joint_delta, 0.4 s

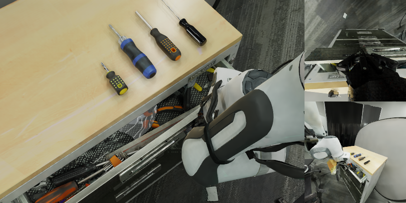R joints -20 19 16 -152 20 191 -26, 481 -55 -83, 32 -1 -95, 0 100 -1, 1. Camera 228 276 767, 39 -29 -87, -60 -80 0

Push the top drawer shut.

R495581508606488530495499
